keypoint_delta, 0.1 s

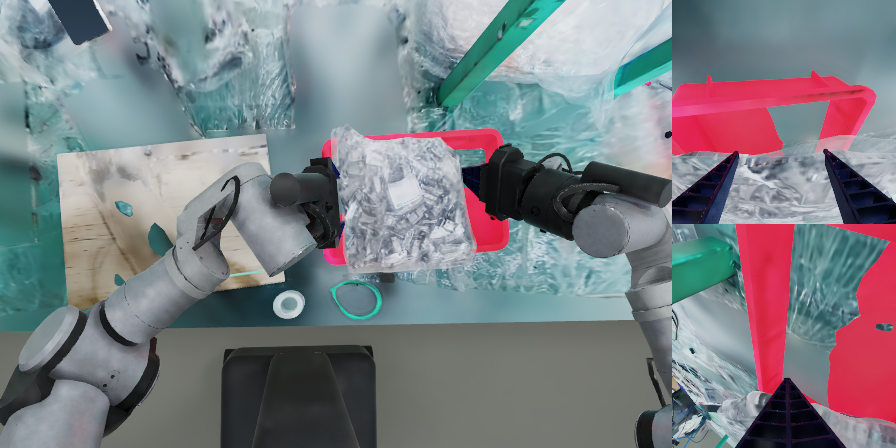R 293 737 153, -38 81 44, 16 52 -84, 0. L 77 743 99, 36 91 19, -10 -16 98, 77. Camera 849, 10 99 8, 100 -10 0

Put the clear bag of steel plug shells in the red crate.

R503498499498499500498499500 L512494502506498498505499507
